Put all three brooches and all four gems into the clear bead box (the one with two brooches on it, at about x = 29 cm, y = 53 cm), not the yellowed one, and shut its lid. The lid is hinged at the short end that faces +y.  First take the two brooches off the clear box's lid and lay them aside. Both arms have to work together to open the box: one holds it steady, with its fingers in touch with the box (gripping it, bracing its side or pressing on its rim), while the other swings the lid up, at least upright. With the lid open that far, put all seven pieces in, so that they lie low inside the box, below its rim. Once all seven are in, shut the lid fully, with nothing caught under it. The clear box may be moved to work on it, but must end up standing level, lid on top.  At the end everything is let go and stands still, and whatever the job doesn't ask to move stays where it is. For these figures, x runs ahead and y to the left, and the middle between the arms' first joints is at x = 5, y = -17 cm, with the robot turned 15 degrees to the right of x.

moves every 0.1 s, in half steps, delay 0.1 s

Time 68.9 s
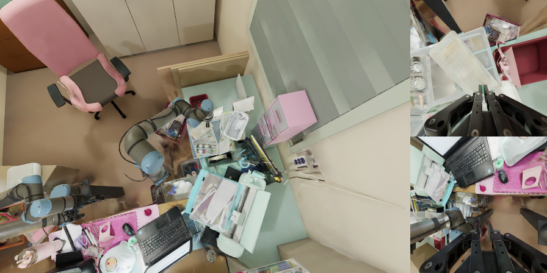C574 R349800248542591507414542472023 L505849383500600500499500600008

L501446445500456500493
L503462398503420499492
L500482359500390500492
L502492357500386500493
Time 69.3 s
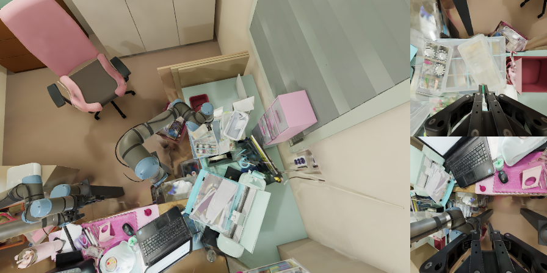C574 R349800248542591507414542472023 L505842372500600500467500594008

L500498356500384500492
L501498354502384501493
L500500356500386500493
L500504356500388500493
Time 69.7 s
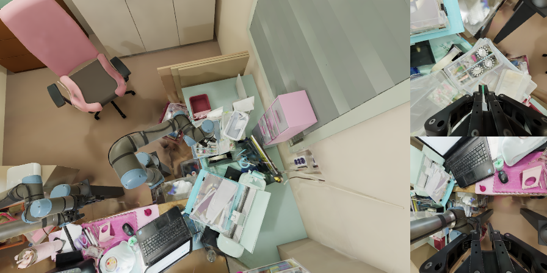C574 R349800248542591507414542472023 L505841342500600500408500539008

L501536402501422498493
L501564445501458498493
L498572484500488500492
L498558492
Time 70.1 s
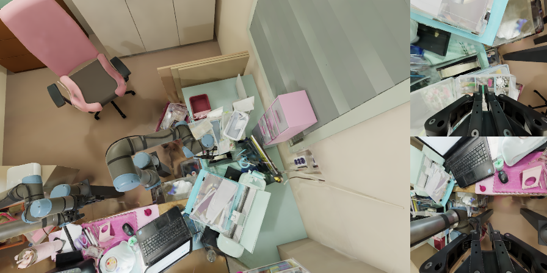C574 R349800248542591507414542472023 L505850329500600500400500503008

L498532499500500500514
L498516499500500500509
L500502500500500500508
hold
